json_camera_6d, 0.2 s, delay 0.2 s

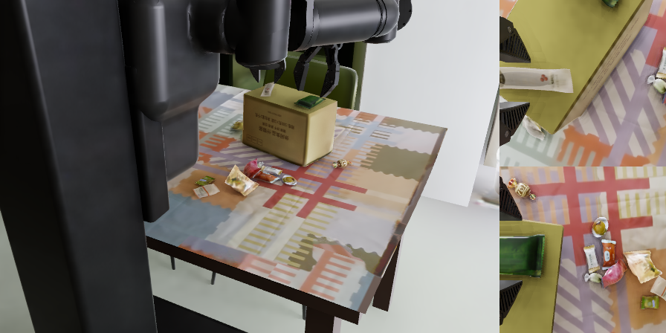R 166 -199 1331, -21 93 30, -81 -34 48, 63. L 49 -252 1421, 0 83 56, -99 -9 13, 42. Camera 656, 0 -88 -48
{"right": {"position": [0.166, -0.199, 1.331], "rotation": [-0.551, 0.145, -0.822, -0.808, -0.339, 0.482], "gripper": 0.063}, "left": {"position": [0.049, -0.252, 1.421], "rotation": [-0.154, 0.549, -0.822, -0.988, -0.089, 0.126], "gripper": 0.042}}

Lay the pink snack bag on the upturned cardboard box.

{"right": {"position": [0.204, -0.209, 1.277], "rotation": [-0.554, 0.150, -0.819, -0.807, -0.338, 0.484], "gripper": 0.064}, "left": {"position": [0.017, -0.196, 1.340], "rotation": [-0.043, 0.472, -0.881, -0.998, 0.023, 0.061], "gripper": 0.049}}
